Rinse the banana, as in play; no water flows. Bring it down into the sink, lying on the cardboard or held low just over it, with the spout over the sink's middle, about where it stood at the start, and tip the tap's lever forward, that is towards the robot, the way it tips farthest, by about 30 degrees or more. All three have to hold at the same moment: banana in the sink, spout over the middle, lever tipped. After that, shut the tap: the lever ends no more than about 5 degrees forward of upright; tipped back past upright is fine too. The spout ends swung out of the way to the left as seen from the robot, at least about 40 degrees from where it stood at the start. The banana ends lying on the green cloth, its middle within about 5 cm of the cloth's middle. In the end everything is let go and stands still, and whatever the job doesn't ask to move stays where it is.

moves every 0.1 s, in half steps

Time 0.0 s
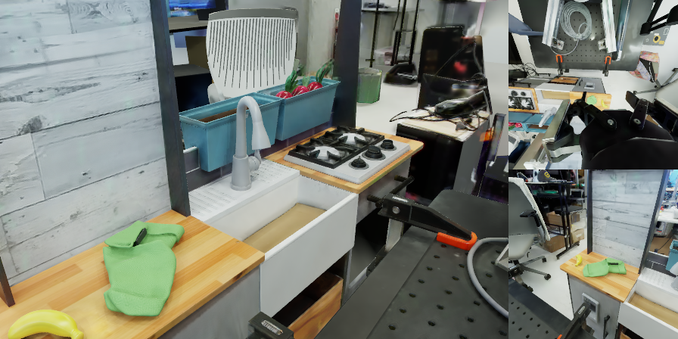C525 R512503316498600503440501420085e614396263

R478524513501494503479
R455550525500490504479
R421590546503480508481
R398622560503474510491
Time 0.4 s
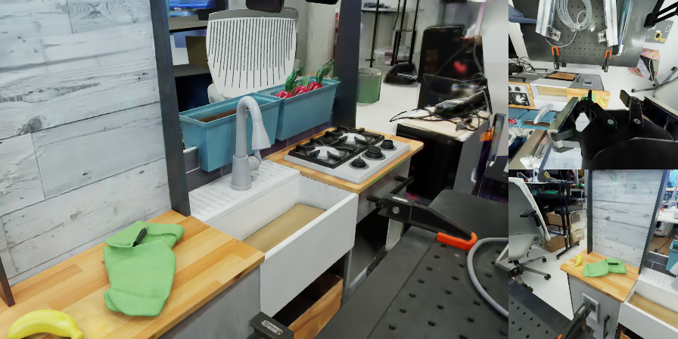C525 R506509319493600505444500417064e606394268

R385644572503470510500
R375654579501468507500
R369654585501468507500
R363654589501468509500
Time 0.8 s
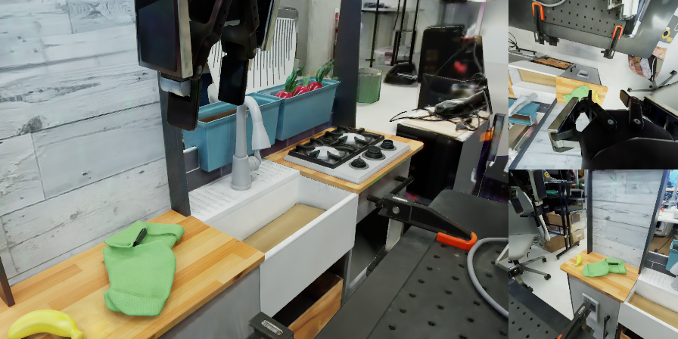C525 R490529328487599505457498410064e581393285

R358654590502468512500
R358656590504468512500
R358656590504468512500
R358656590504466512500
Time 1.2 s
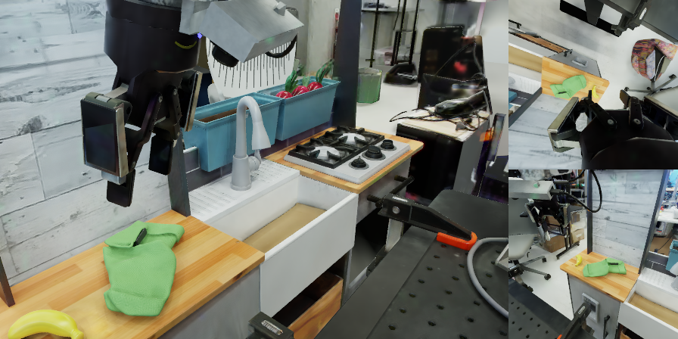C525 R472550339480598503471497404064e556404305

R356654589506466513500
R355652586505466515500
R354650584504468517500
R353648581503468519500
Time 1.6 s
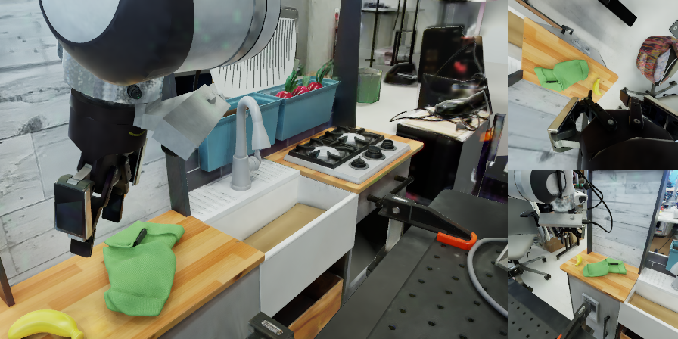C525 R455571349475597502487498401064e540424320

R372626571502474516500
R391604562503478514500
R424566543502486512500
R448534527503490508500
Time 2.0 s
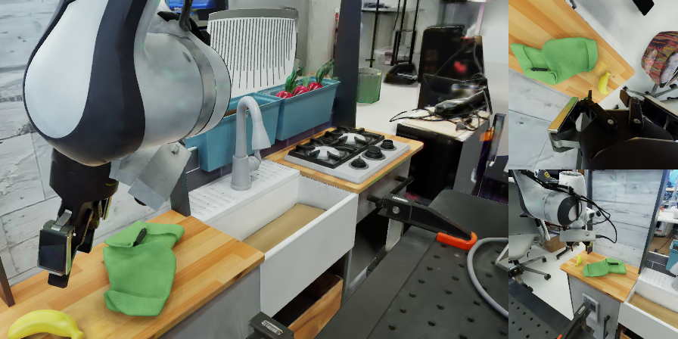C525 R442586357470595500496498400064e533443329

R468510515502494505500
R479496509502494505500
R487494506501494503500
R491496505
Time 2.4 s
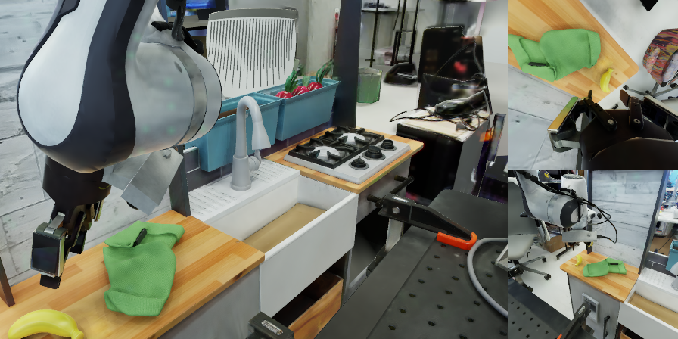C525 R439587358468595500497499400064e532445330

R496498505
hold
hold
hold
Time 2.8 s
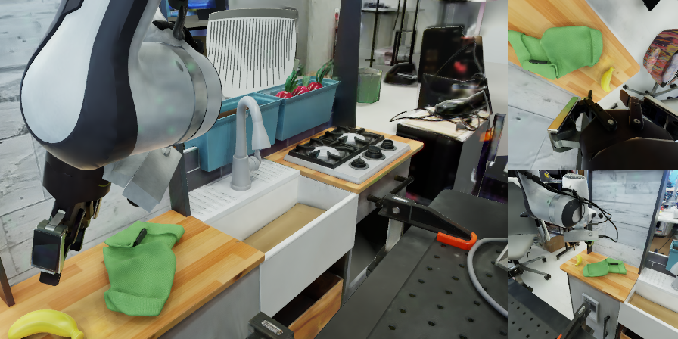C525 R439587359468595500498499400064e533446331

hold
hold
hold
hold
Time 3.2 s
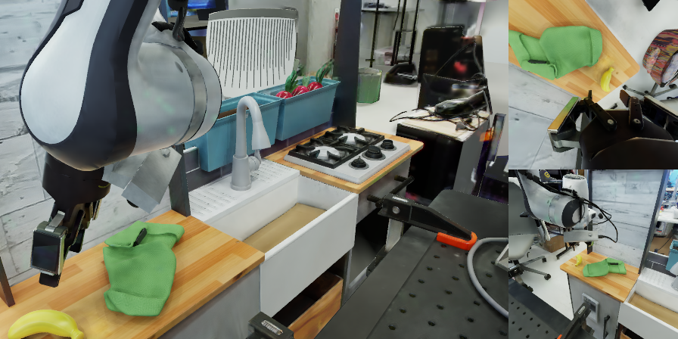C525 R439587358468595499499499400064e533446331

hold
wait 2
R493526491
R485554483500502500500
R483554483
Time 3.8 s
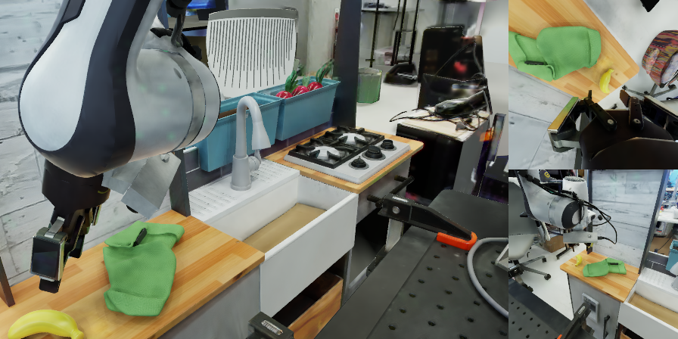C525 R439590357469595498499498400064e532448331

R477566487
R474564494
R471562501506504502500
R476548506506506502500
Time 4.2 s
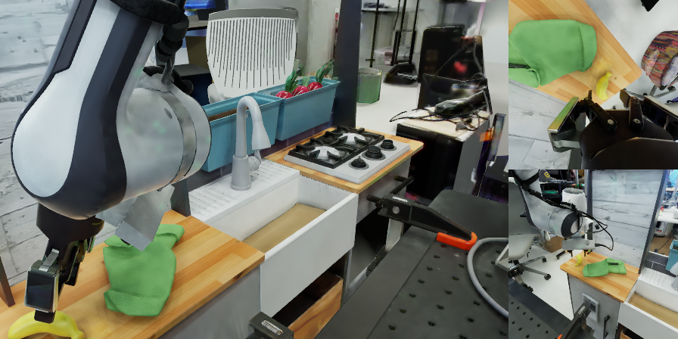C525 R437598354470595497500497400064e529455331

R477540508505506504500
R477534508505506504500
R478530511505506504500
R481526510505506504500
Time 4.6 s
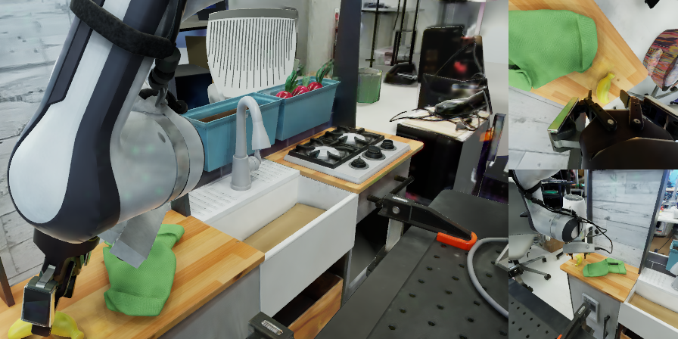C525 R435603354469595497500497400064e528461330

R484524508506506502500
R486524507506504502500
R486522507504504501500
R486522507504504501500
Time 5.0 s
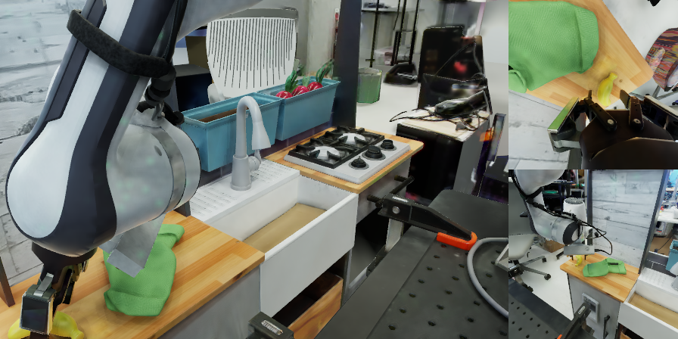C525 R433606354469595498499497400064e527464330

R489518506504504501500
R491514505504504501460
R492508503504504501460
R494506504504504501460
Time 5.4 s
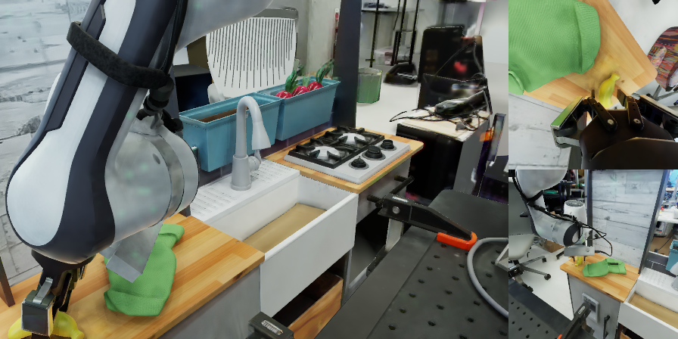C525 R433608355468595498499497400047e526466330

R494504504504504501460
R497504503504504501460
R497502503504504501467
R497502501502504501474
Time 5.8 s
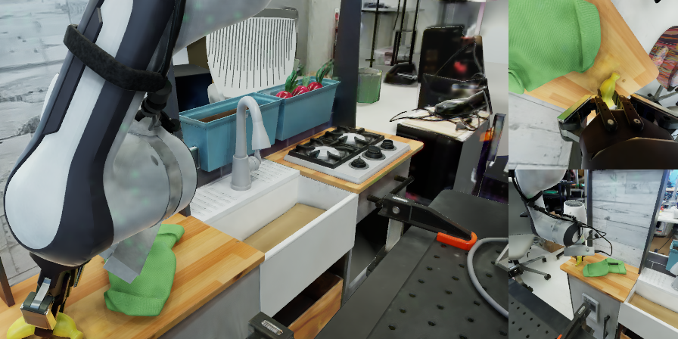C525 R432608355469595499498498400026e526466329

R499502502502502501475
R500502500502502501475
hold
hold
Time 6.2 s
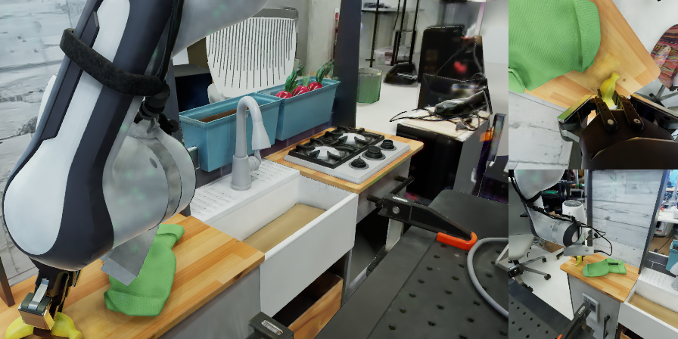C525 R432608355468595500498500400026e525466328

R503502499
R504502500
R504502500
R504502500
R504502500
R504502500
R504502500
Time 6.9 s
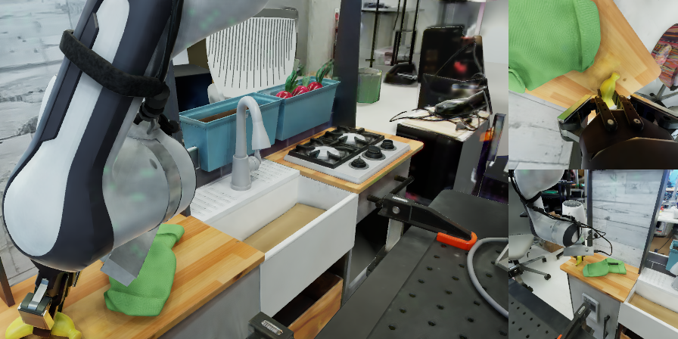C525 R432608355468595501497500400026e525466328

R504502500
R504502500
R504502500
R504502500
R504502500
R503502497
R503502497
R503502497
R503502497
R503502499
R503502499
R503502499
R506470496
R509438493
R516400493
R516362498
R527360519499508502490
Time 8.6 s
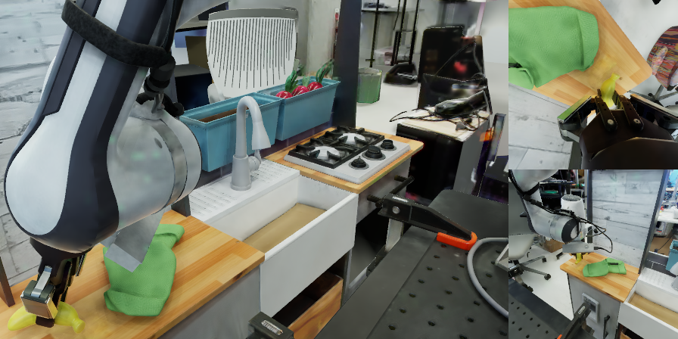C525 R434601356468595501497500400026e527459328

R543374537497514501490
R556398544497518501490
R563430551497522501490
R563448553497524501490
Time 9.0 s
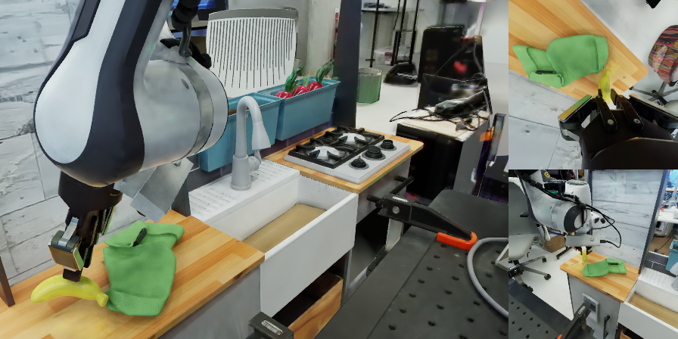C525 R443591364469595503490500400018e532448331

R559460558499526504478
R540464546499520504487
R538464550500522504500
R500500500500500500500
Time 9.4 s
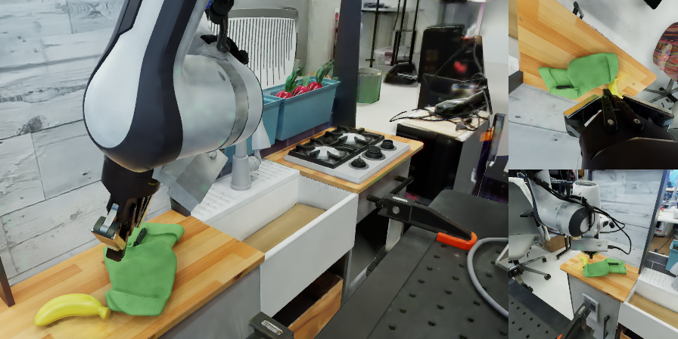C525 R452591372470595505481499402001e536446335

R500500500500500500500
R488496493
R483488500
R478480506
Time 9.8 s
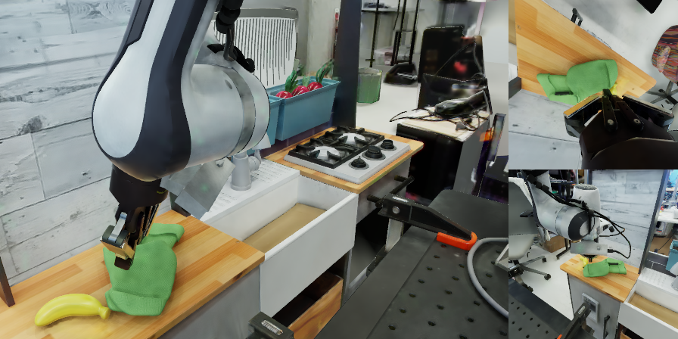C525 R454594370471596503482498402001e536447335

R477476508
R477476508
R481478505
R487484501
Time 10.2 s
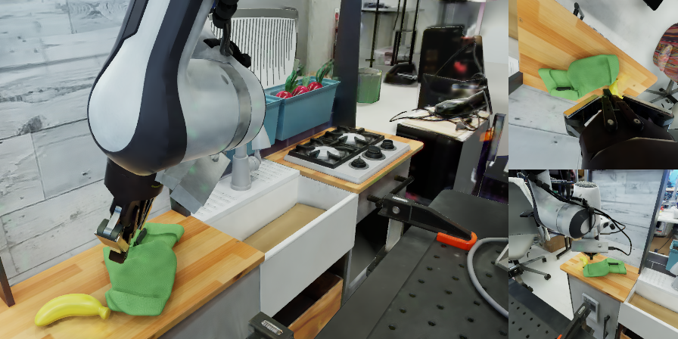C525 R452592371470595505483499402001e536447335

R494492498
hold
R503502497
R503502497
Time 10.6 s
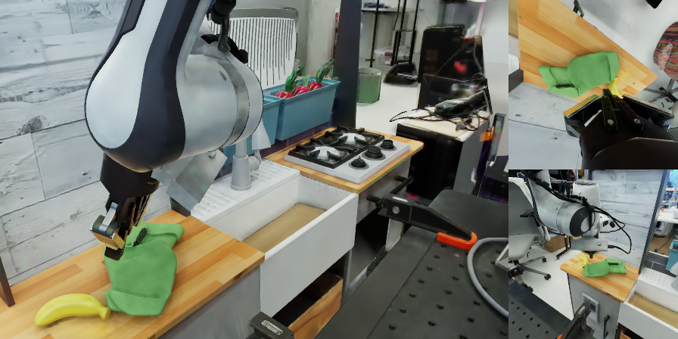C525 R451591371469595505482499402001e536446335

R504502500
R504504500
R491494485498482499540
R477484471500464500540
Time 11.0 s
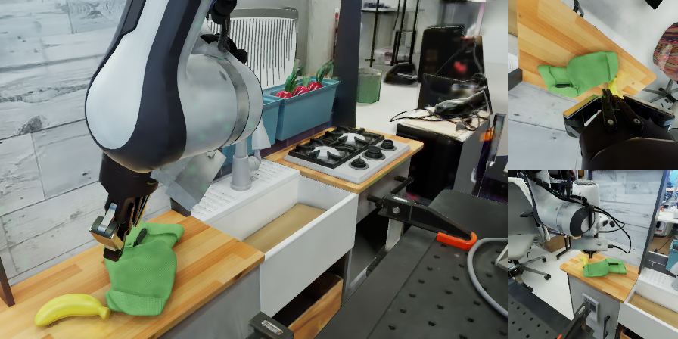C525 R450591370469595504485499401007e536446335

R469478464497454501540
R466472467499450502540
R478478485499464502540
R488486497500478500534
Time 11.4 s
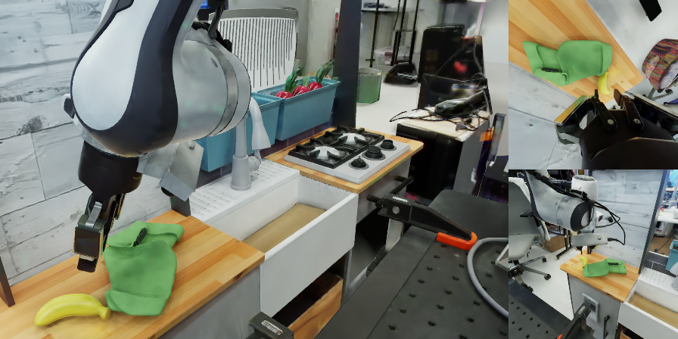C525 R446588365468595498505499400042e539446337

R497494503500488500526
R499498504498492499517
R499498504498494499509
R500498504498494499500
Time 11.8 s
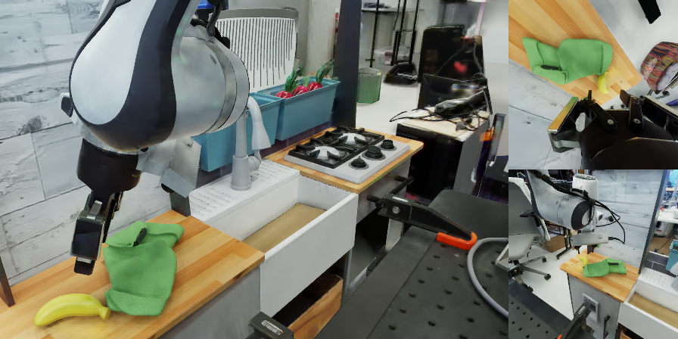C525 R446587364469595497508499400064e539446338

R500498506
R499500504
hold
hold
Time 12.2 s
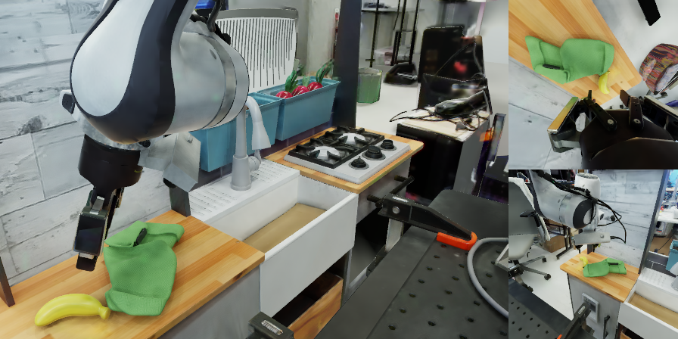C525 R446587365469595496509499400064e540446338

R496504499
R498504499
R498504499
R497504501
R484530498500490500500
R469554496501480503500
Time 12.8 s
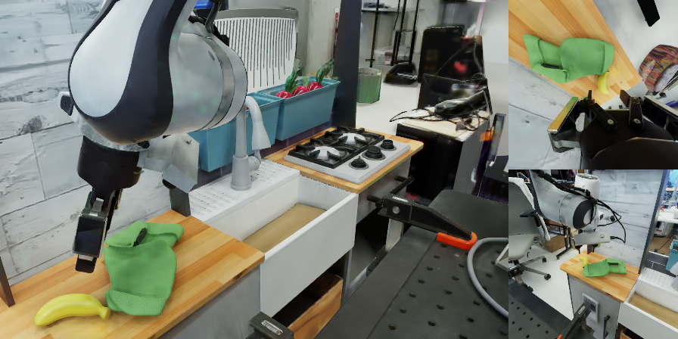C525 R446588365469595495512498401064e540447339

R467554497501480503500
R464566498501484503500
R465568501501486503500
R467564502501488503500
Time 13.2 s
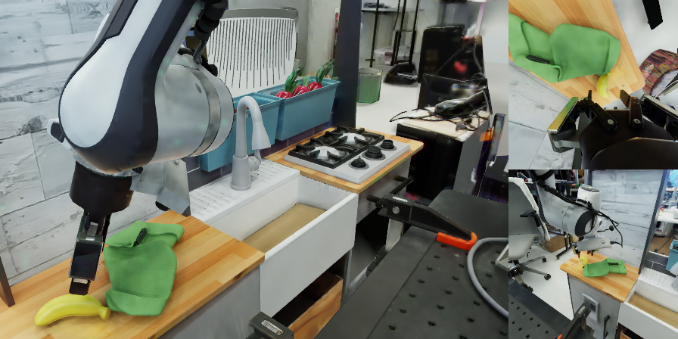C525 R442596364469595492520498402064e538456340

R471548503504492501500
R475542503504494501500
R478536502
R480532501
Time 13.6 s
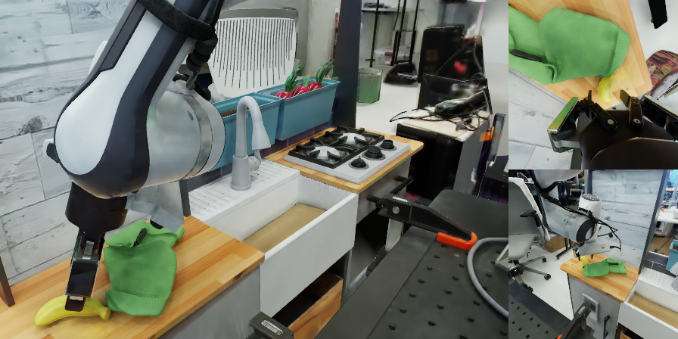C525 R439602363469594491522498403064e536463340

R484528502
R487526501
R488524502
R488524502
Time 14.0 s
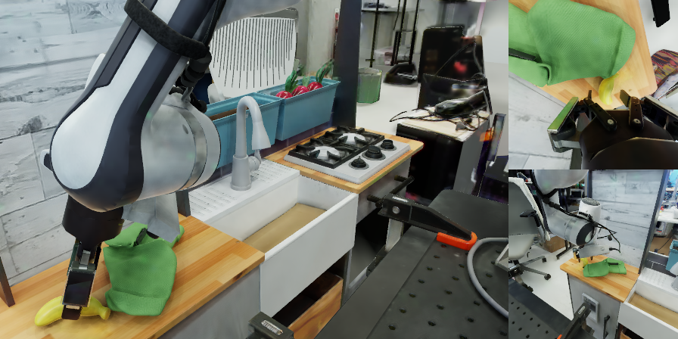C525 R438606363468594491522498403064e535467340

R488524502
R490520503
R493514501504498500460
R497510503504498500460
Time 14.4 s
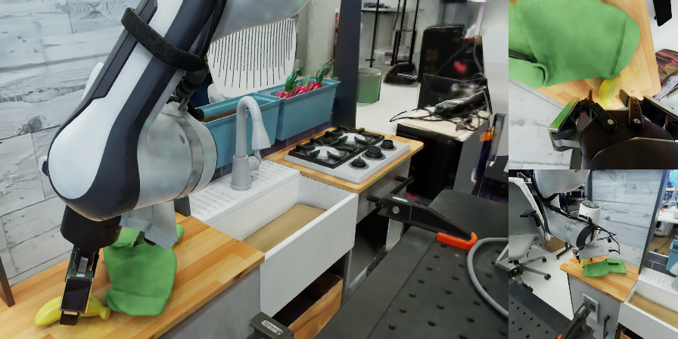C525 R437608363468594490522498403057e535469340

R497506503503498497460
R499504504505498498460
R499504504504498500460
R499504502503498499467
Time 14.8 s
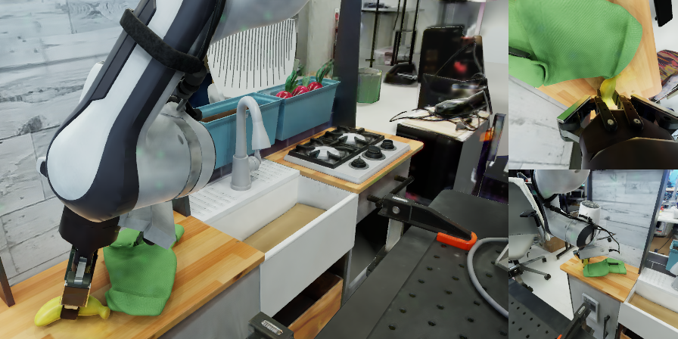C525 R436608363468594491523498403027e535470339

R501504503503500499473
R501506503503500499474
R502504501501502498475
R502504501501502498475
